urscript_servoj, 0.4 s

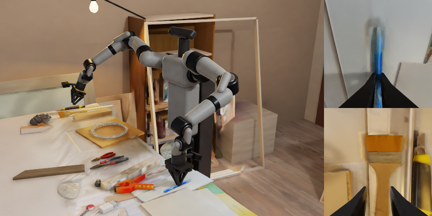R joints -15 107 -31 -98 91 31 -7, 395 -586 83, 40 -16 -90, -17 -98 9, 29. L joints -40 76 -46 -91 -89 -68 -11, 394 426 27, -1 1 -100, -4 100 1, 7. Torso joints 704. Base. Camera 1194 1408 805, -55 -76 -34, -81 59 0
servoj([-0.2673, 1.8737, -0.5324, -1.7163, 1.5830, 0.5406, -0.1255]) # right
rq_move(172) # right
servoj([-0.7010, 1.3231, -0.8016, -1.5859, -1.5457, -1.1840, -0.1992]) # left
rq_move(235) # left
set_torso([0.704])
set_base([0.000, 0.000, 0.0000])

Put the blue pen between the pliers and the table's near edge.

servoj([-0.7029, 1.3251, -0.8015, -1.5950, -1.5222, -1.1846, -0.1990]) # left
rq_move(255) # left
set_base([0.000, 0.000, -0.0001])
